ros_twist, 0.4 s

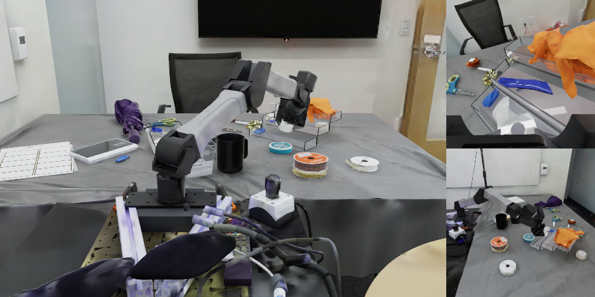R 584 -338 65, 88 5 -47, -8 -97 -25, 46. Camera -841 -113 465, 95 0 -32, 0 -100 0

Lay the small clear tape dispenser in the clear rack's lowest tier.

twist: {linear: {x: 0.000, y: 0.002, z: -0.031}, angular: {x: 0.00, y: 0.01, z: 0.00}}
gripper: {position: 0.027}
